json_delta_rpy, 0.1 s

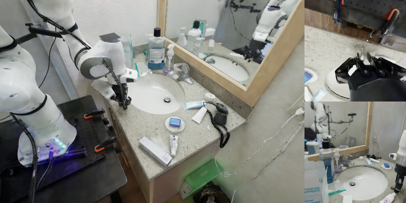R 315 18 16, 0 -1 -100, -25 97 -1, 35. Camera 167 -515 572, 37 61 -70, 86 -51 2

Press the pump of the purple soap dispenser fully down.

{"arm": {"position": {"x": 0.5, "y": 0.7, "z": 12.0}, "rotation": {"roll": 0.1, "pitch": -0.2, "yaw": 0.0}}}
